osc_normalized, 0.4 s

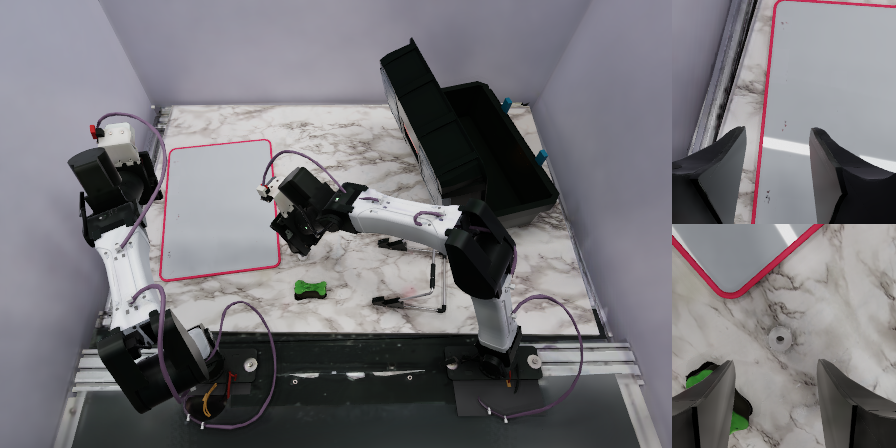R 261 111 100, 29 51 -81, 85 -52 -3, 49. L 332 431 232, 89 16 -43, 18 -98 -1, 42. Camera -202 35 946, 51 -1 -86, -1 -100 0

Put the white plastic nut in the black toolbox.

[0.002, -0.003, -0.004, 0.001, -0.007, -0.001, -0.05, 0.000, 0.000, 0.000, 0.000, 0.000, 0.000, 0.08]
